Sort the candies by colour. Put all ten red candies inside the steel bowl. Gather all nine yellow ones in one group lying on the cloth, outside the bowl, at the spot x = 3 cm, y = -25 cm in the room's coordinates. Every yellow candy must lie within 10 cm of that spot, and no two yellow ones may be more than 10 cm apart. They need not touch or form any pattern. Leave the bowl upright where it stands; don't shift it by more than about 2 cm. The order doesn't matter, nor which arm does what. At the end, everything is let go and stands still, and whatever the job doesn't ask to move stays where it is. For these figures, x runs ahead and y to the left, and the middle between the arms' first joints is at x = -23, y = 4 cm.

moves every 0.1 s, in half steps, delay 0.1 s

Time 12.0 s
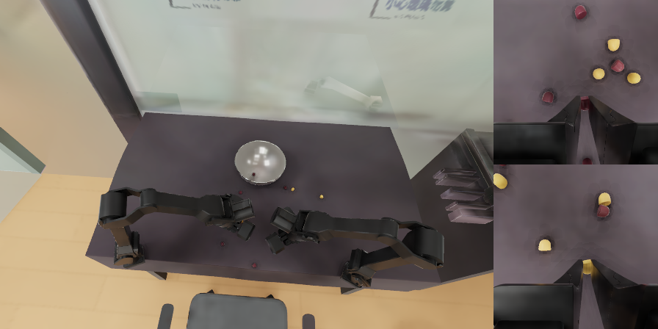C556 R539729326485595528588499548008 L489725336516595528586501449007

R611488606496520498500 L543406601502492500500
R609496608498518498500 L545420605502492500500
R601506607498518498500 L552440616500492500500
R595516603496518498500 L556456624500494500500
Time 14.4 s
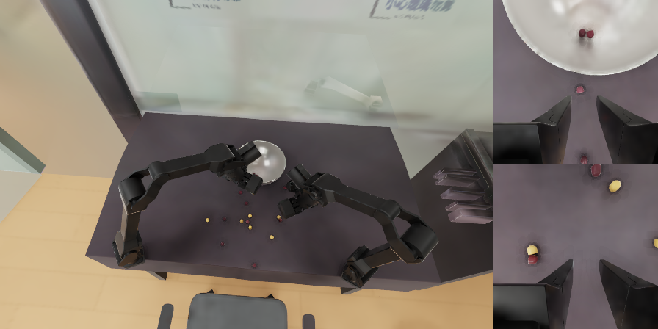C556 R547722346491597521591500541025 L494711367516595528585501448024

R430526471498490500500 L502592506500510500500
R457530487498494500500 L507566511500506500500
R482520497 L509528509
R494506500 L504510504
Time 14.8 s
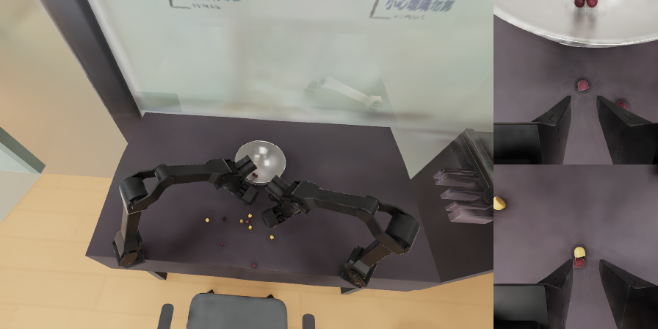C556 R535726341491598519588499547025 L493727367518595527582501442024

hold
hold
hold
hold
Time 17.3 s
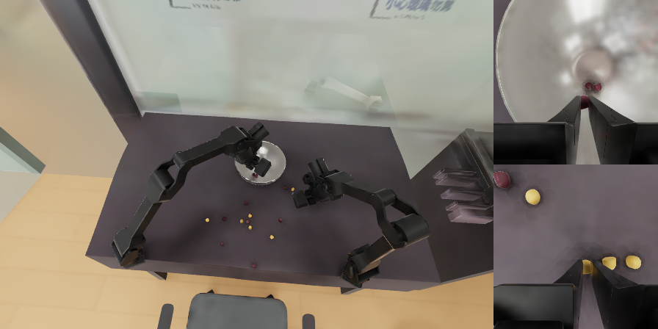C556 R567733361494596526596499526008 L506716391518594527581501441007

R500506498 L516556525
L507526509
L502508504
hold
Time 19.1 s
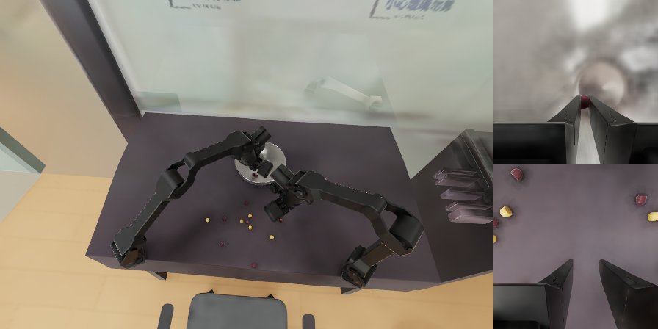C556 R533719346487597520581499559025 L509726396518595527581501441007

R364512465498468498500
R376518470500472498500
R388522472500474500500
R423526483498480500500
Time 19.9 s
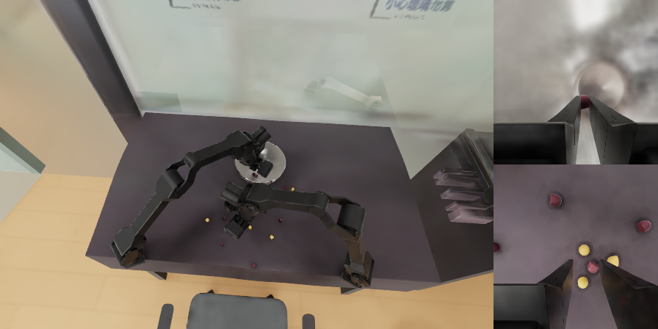C556 R499727337483598513561499580025 L509726396518595527581501441007

hold
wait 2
R496514506
R493530508
R491538507
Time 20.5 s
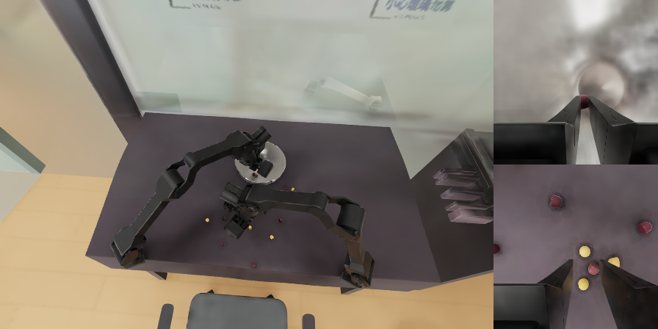C556 R498728337483598514561499579025 L509726396518595527581501441007

R492538505
R494528504
R498518502
R500508502500498500484
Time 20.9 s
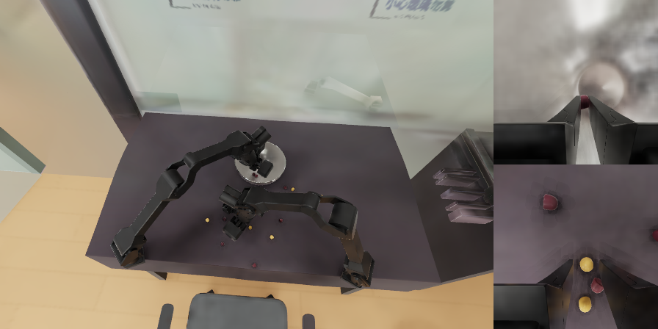C556 R497735338483598514561499579025 L509726396518595527581501441007

R500504500500498500484
R502496498
R502488496500502500500
R526466498500510500500 L502496498500500498518
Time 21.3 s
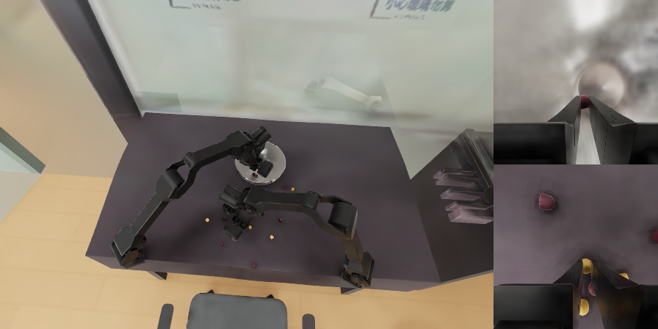C556 R497735339483598514561499580008 L509726396518595527581501441007

R550448501500516500500 L500492496500500498518
R597454515500524502500 L495468488500498500508
R631468523502528500500 L494448478
R648486530502530500500 L491422459
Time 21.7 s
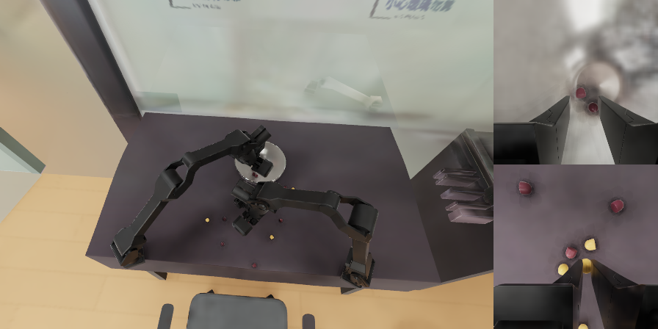C556 R511726340484597516570499572008 L508722395519594527581501441026

R646492532502530502500 L486412445500496500500
R646502532502530502500 L479430424
R646504534502530500500 L476450410498496500500
R646512534502530500500 L477496402
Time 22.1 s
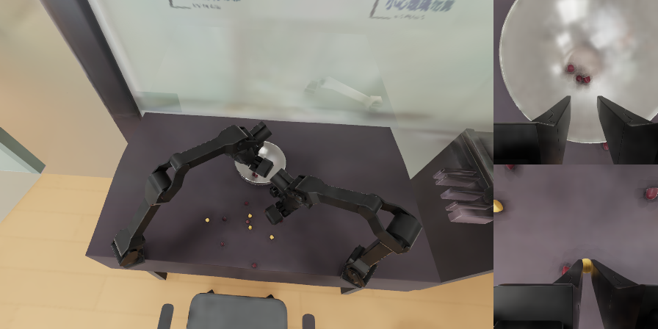C556 R540725347488597521584499554008 L506706382518594527582501442025

R646516536502530500500 L477528402498496502500
R638522537502528502500 L478562408
R632526537502526502500 L480574416500496502500
R598532531502522500500 L485580433500496500500
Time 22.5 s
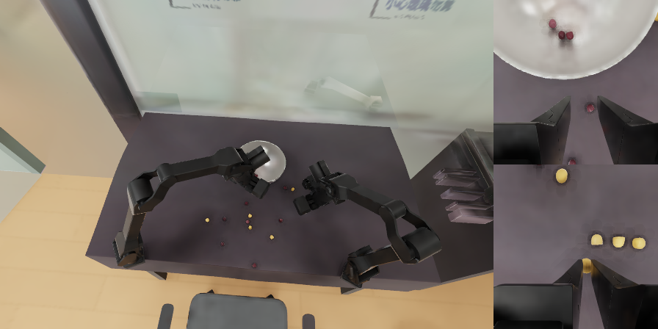C556 R569728354492597524593499536008 L501712363517595527583501444025

R570536525502518500500 L489578449498496500500
R531532516500510500500 L496560472
R511524509 L499544488
R498512502 L500522498
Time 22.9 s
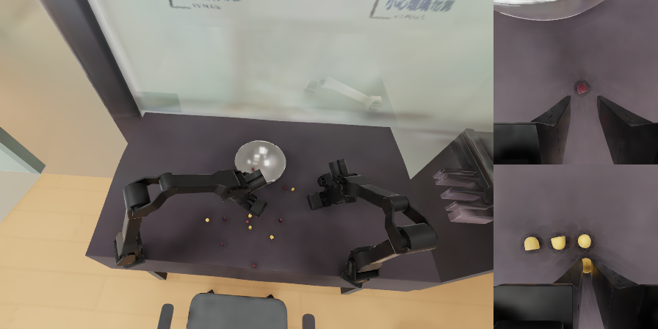C556 R581734359494597526597499526008 L500725354517595527584501445025

R500504500 L498508500
hold
hold
L502514504
L505526508500498500500
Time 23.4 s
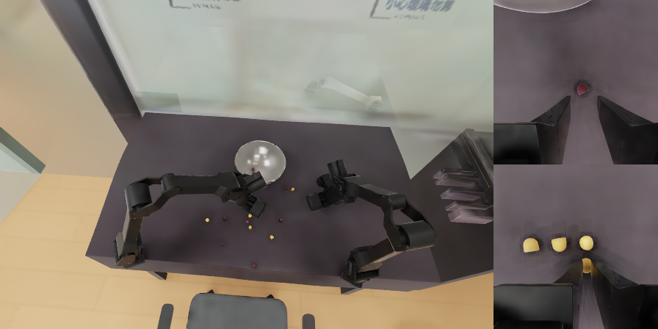C556 R581735359494597525596499526008 L500727355517595527584501445025

L507534511
L505534508
R500496498502500500517 L504526506
R502490496502502500517 L502518504
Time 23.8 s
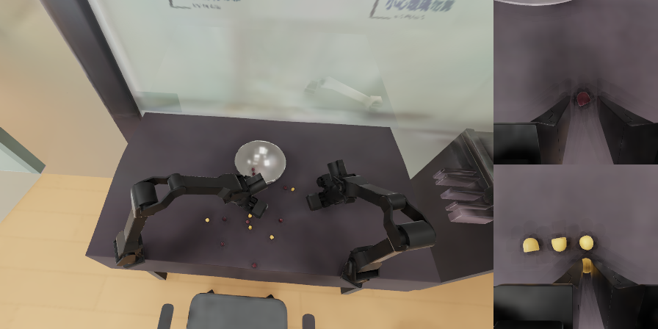C556 R581735359494597525596499526013 L501733356517595527584500446025

R495462488502502502507 L500508502500500500484
R486438477 L500504500500500500484
R446434462 L498496498500500500495
R411442452 L496490496
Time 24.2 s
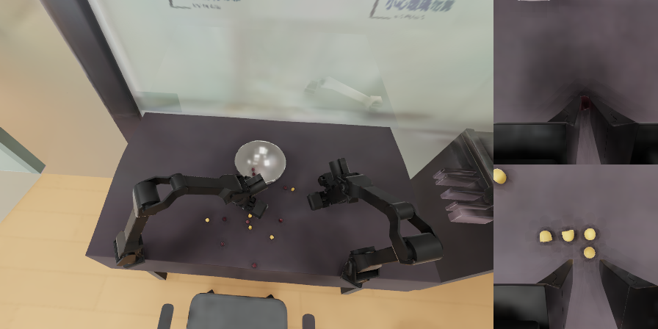C556 R578727355493596526597500526025 L501735357517595527584500446007

R389462448504502502500 L494456496
R383476450 L492426497500502500500
R379490452 L502392524502504500500
R375494455504500502500 L509378551502504500500
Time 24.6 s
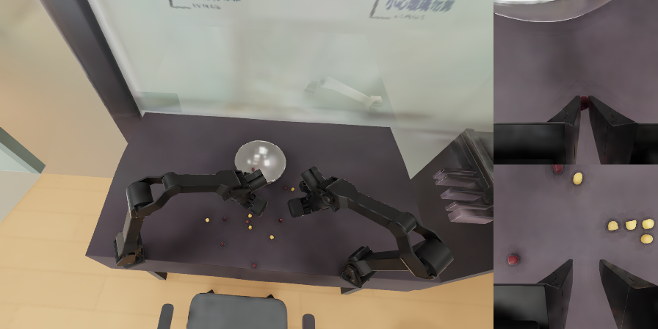C556 R556720345493596528597500525025 L501724357517595527584500446007

R375502455 L522386584502504500500
R377506458 L529408602502504500500
R374510459502500502500 L534476615502504500500
R376512460 L536532617502504500500
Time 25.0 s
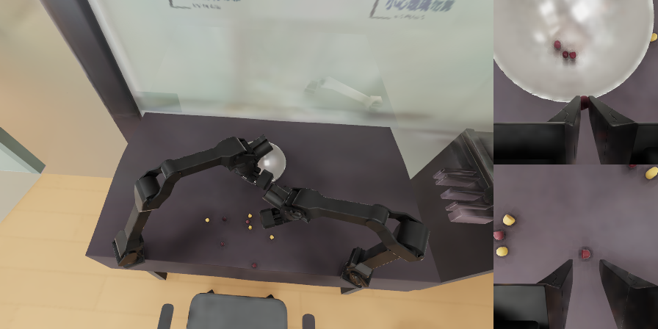C556 R531721336493595530597500525025 L506704374518594528583501444007

R386518464504502502500 L530582592500504500500
R396520471 L521598568500504500500
R429524485 L513582539
R454524495 L508560525
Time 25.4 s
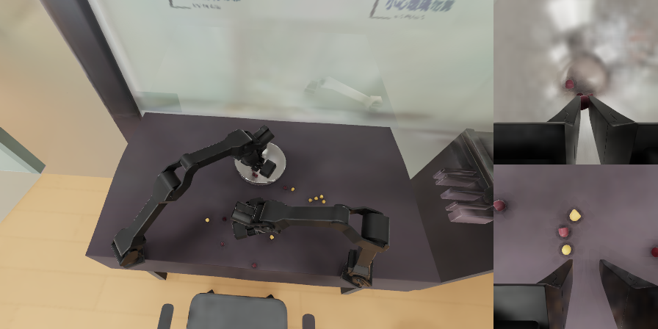C556 R510725330492594532597500525025 L510720391519594528581501442007

R482518501 L503528510
R492504499 L502508502
hold
hold
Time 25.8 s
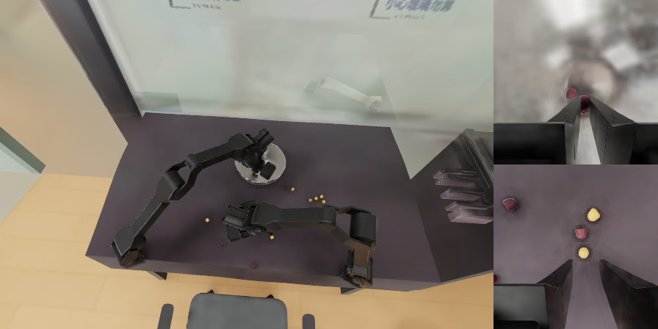C556 R506728329492594532597500525025 L511725394519594528581501441007

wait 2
R498512504
R497526508
R497534512
R499534512
R499526508
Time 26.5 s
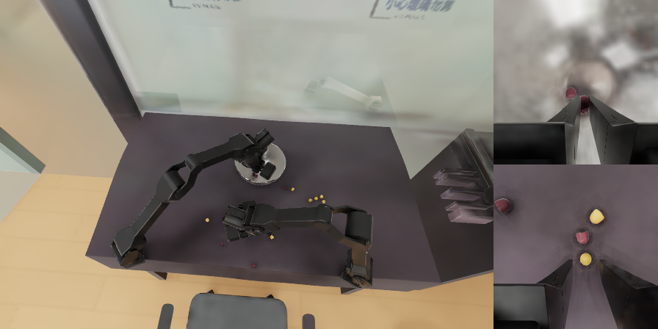C556 R505732331492594532597500524025 L511725393519594528581501441007

R500518504
R500508502500500500484
R500504500500500500484
R502496498
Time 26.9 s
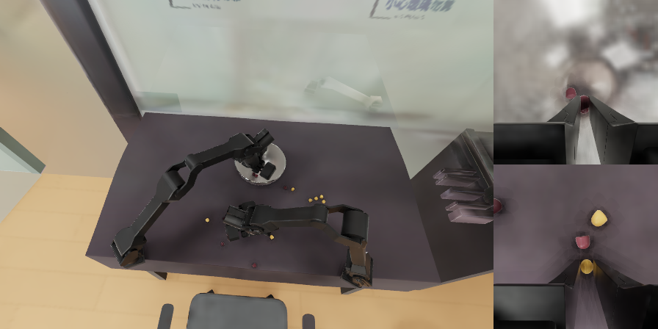C556 R505735332492594532597500524010 L511725393519594528581501441007

R502488496
R532474502 L500496500500502498517
R560462508 L500492498500502498517
R607468525498500498500 L505468486502502496507
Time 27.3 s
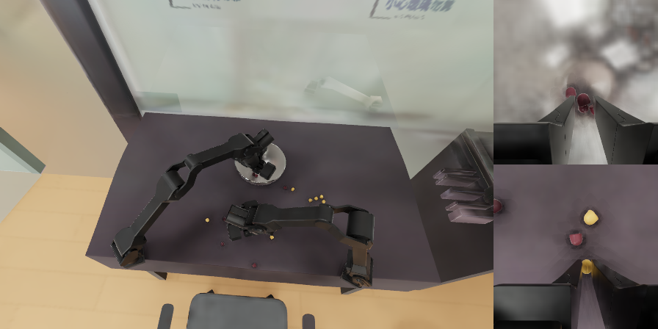C556 R509731332492594532597500524009 L511725393520594528581500441022

R634478539496498498500 L508448474505504492500
R647490546 L515430449505506488500
R645496548496498498500 L521424431505506488500
R645502552 L528442410505506492500
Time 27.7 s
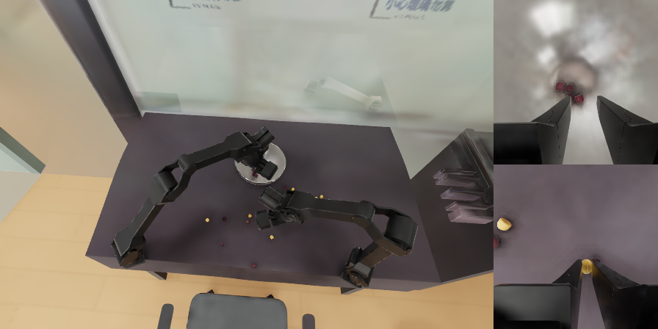C556 R535727340493595530597500524009 L513714387526592530579498438025

R643504554496498498500 L531462398502506494500
R637514551 L531490392500506496500
R629518551498498498500 L532500390500506498500
R597528543 L533518392500506502500
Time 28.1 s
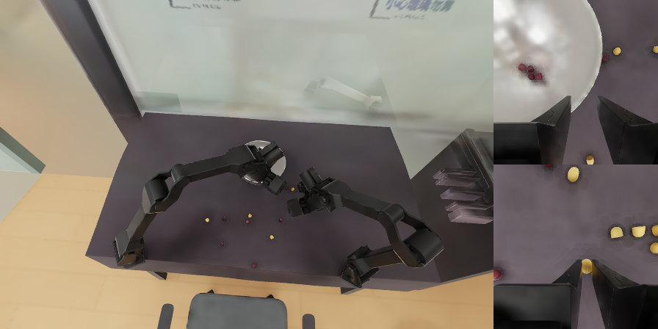C556 R563728351494596527597499525009 L520707366531590530576496435025

R568534535498500498500 L533526394498508504500
R533532520 L533542400496506506500
R511524511 L535552404495506510500
R500512502 L533564428495506512500
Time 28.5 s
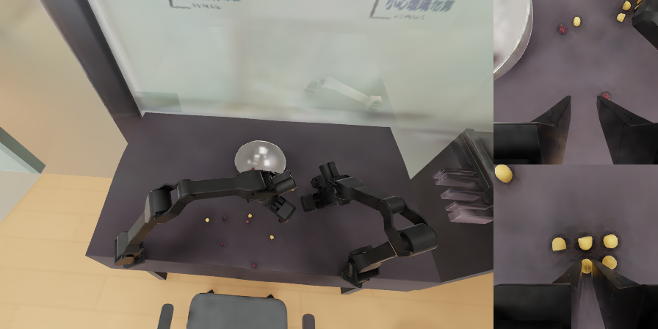C556 R575734357495596526597499525009 L527713345530592527572497431025

R500504500 L531570450495506512500
L521560481497504510500
L514546497497502508500
L508520501
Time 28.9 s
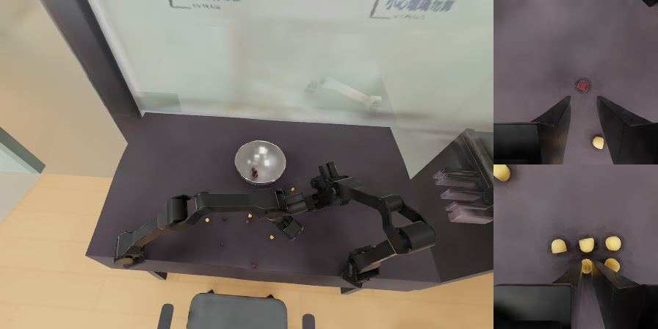C556 R575735357494596526597499526009 L532725337523594524570500429025

L502506502
hold
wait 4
L504514502
L508528503
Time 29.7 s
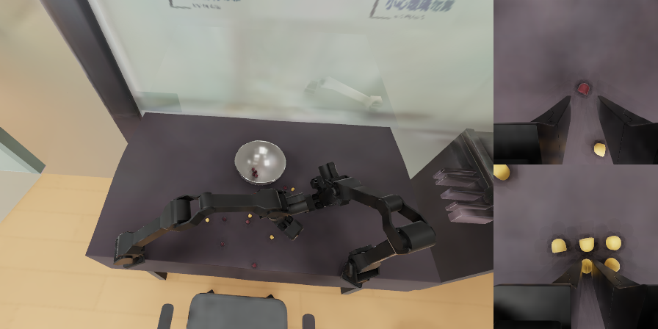C556 R575735357494596526597499526009 L533727337522595523571501429025

L512532507
L509534509
L508524507
L506516504
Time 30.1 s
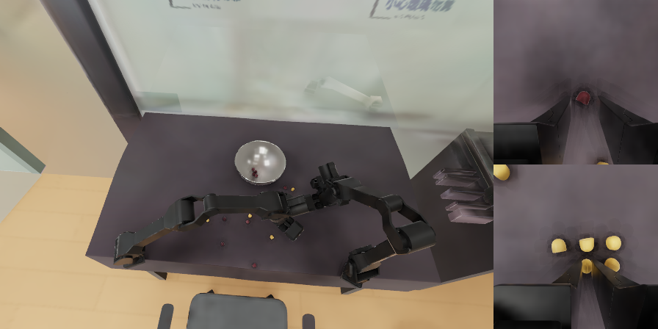C556 R575735357494596526597499526009 L534733338522595523571501429025

R500496500500498502516 L502508502500502498484
R500496498500498502516 L500502500500502500484
R500482496504492502507 L498494498502500500495
R501470492506486502500 L498488496
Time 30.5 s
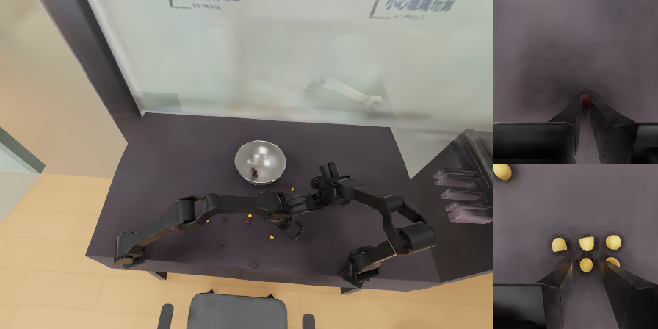C556 R574734357493596526596500527026 L534735339523595523570501429007

R488458497508480505500 L487464507502498494500
R478452501510476507500 L483436519505496488500
R463458514512474507500 L472414552507494486500
R452470521512474507500 L467402576507492486500
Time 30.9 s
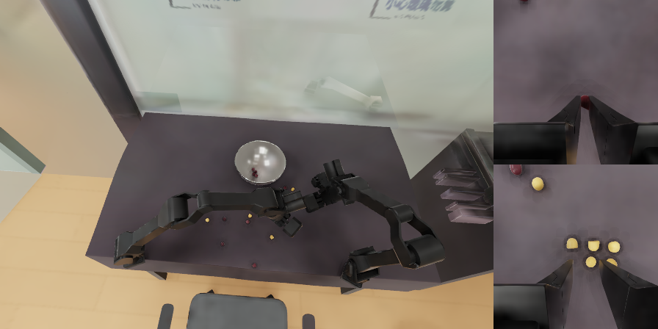C556 R572726357486594530592501540025 L532726341527593526571499430007

R448482527512474507500 L461408596505492490500
R446490530512474507500 L461416604505492492500
R448498533512474507500 L458440613502492498500
R448500533512476507500 L458456619500492500500
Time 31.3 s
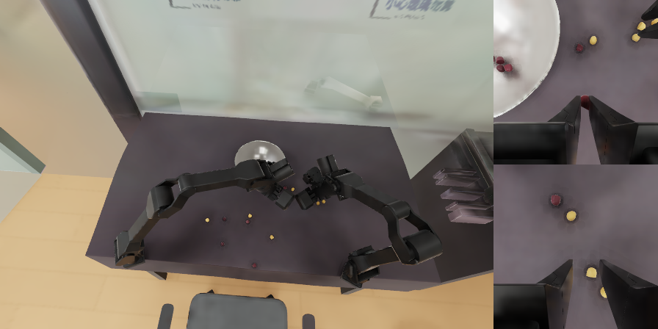C556 R561723363475591534583502556025 L525708360531590530575496434007

R448506531512474507500 L458504619500492504500
R448508533512474507500 L462546612497494508500
R454514529512476507500 L472580584495494512500
R460516527510480507500 L480592563493494512500
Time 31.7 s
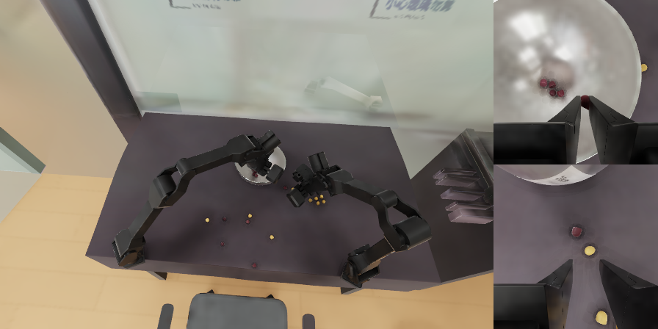C556 R551725369465587536572501569025 L516711383526591531579498438007

R473516518508484505500 L487574537495496510500
R483514511506488502500 L492554524496496506500
R492510503502494500500 L497524512
R498504502 L500508502
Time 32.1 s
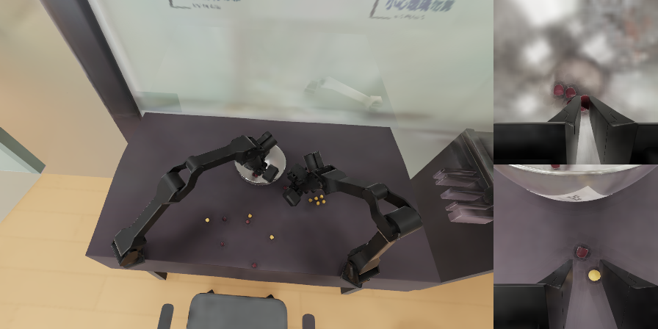C556 R546728372459584536565499576025 L514725390520594528581501441007

hold
hold
hold
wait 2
R494512504 L500494500500500500518
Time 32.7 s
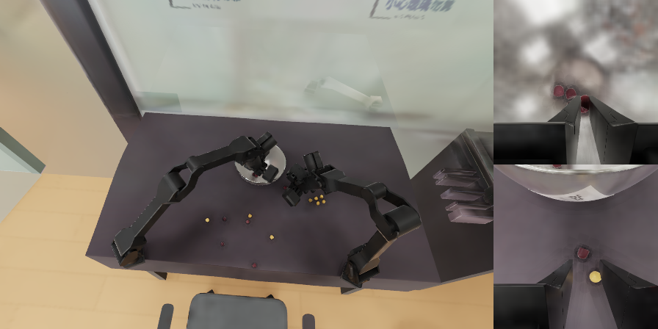C556 R546728372459584535564499577025 L514725390520594528581501441007

R489524509 L498492496500500502518
R485528513 L497470486500500500508
R485528513 L498450476
R487520509 L495428454
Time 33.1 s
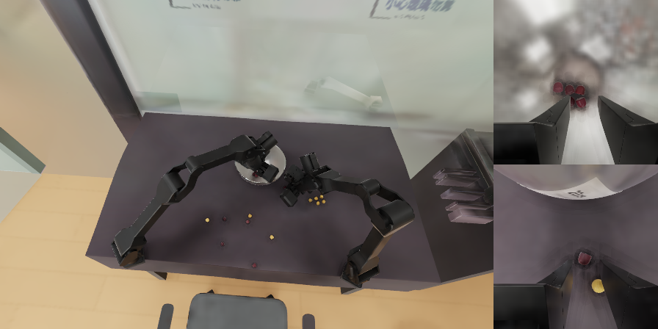C556 R544733374459584535564499577025 L513721389520594528580501440026

R492514505 L494418435500498500500
R498506506502500500483 L492434413
R500502502500500500484 L489452401498498502500
R504496498500502500500 L489476393
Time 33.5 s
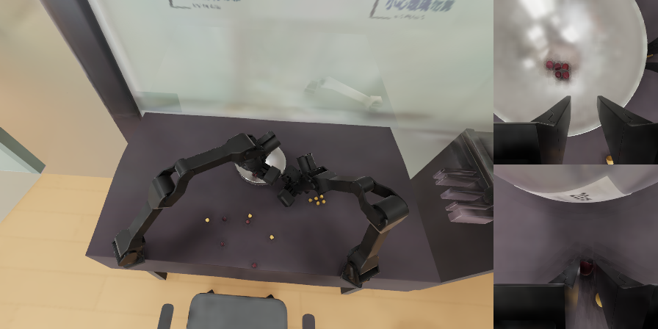C556 R542735375458584535564499577010 L512707375520594528581501441025

R506492494498504500500 L489488389
R517468485494514498500 L489502389498498500500
R526444478488524497500 L489510389
R526410478484536495500 L489518389
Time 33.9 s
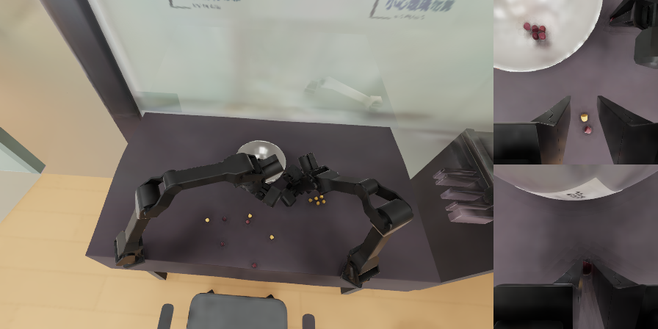C556 R545731373462585536569501573008 L511704353519594527581501442025

R521386479480542493500 L489524391
R488382501480544493500 L491528391498498500500
R460390525480546493500 L489532393
R427436549480546493500 L491536395
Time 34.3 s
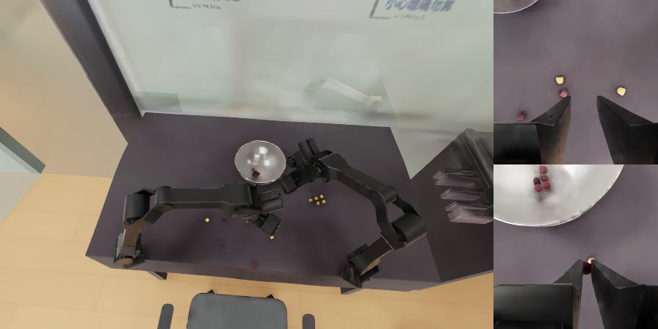C556 R545709372476591533587504550008 L509709330519594527582501442025

R410482562478546493500 L491540395500498502500
R412542560478544493500 L491544395
R424576553478544493500 L491546397498498500500
R443594538480542493500 L494548409
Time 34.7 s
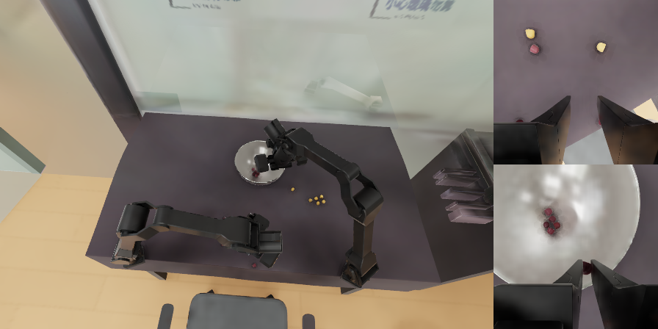C556 R528709383491596525598504520008 L507717309518594527582501443025

R458592529484538493500 L496548418
R473572518488528495500 L500542448
R481552513490520497500 L502536472500498502500
R492524505494510500500 L503520492
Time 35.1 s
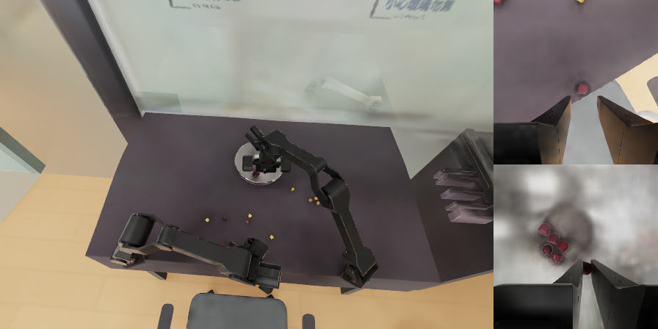C556 R521726388501599516600500496008 L506725295518595527582500443025

R498506502 L500508498
hold
hold
hold
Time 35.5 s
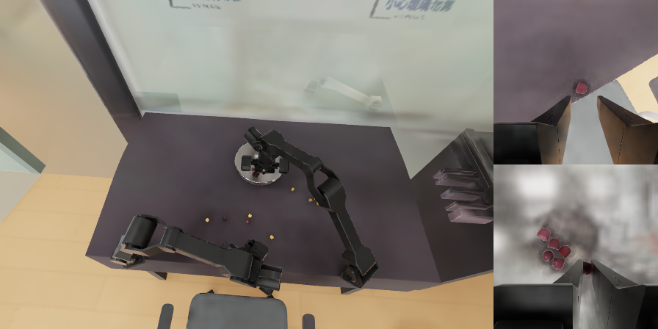C556 R520728389501599514600500493008 L507727295518595527583501444025

R498494498502498500517
R496490496502498500517
R487462487502490500506
R479438481504484500500
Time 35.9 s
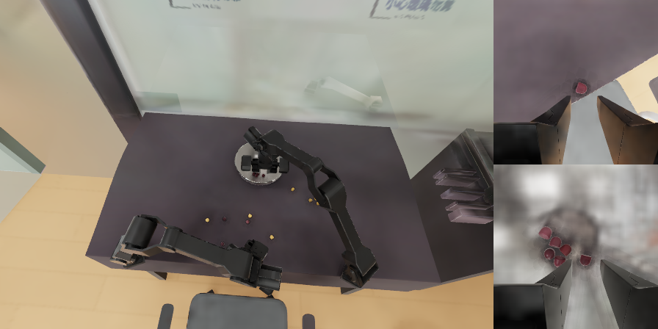C556 R520727388501599515600500494026 L507727295518595527583501444025

R459412461508476503500
R444406442508472503500
R425428425508468503500
R414452414508468503500
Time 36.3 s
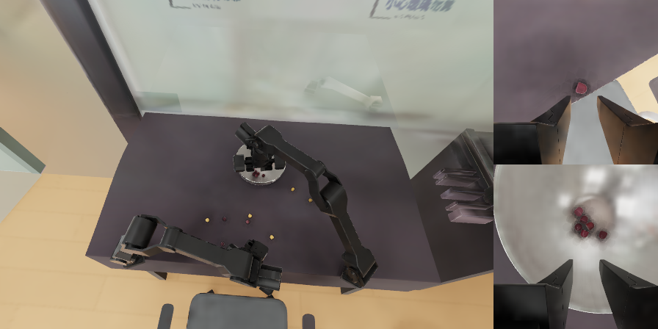C556 R511710380497598519599501511025 L507727295518595527583501444025

R408488410508470503500
R404506407508470503500
R406526409508470503500
R408536412508470503500
